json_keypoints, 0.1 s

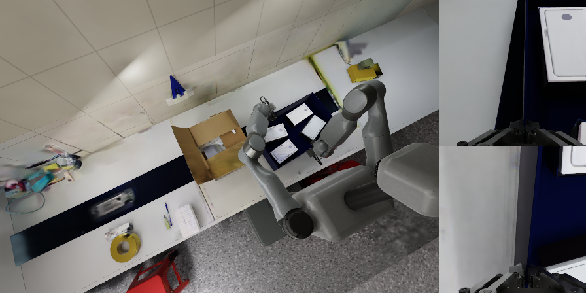R 254 -285 101, 12 -40 -91, 99 15 6, 7. L 570 -171 90, 5 -64 -77, -99 -10 1, 3. Camera 206 441 1400, 24 -11 -96, -44 -90 0
{"right": {"points": [240.0, -237.5, 210.0, 241.0, -287.4, 100.0, 267.5, -283.4, 101.7]}, "left": {"points": [563.6, -95.1, 182.8, 558.3, -172.4, 90.4, 581.5, -170.1, 90.1]}}

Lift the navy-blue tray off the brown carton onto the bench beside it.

{"right": {"points": [239.6, -238.2, 205.0, 243.7, -287.7, 95.3, 263.5, -284.6, 96.5]}, "left": {"points": [563.2, -98.6, 178.9, 559.4, -176.7, 87.3, 579.3, -174.8, 87.0]}}
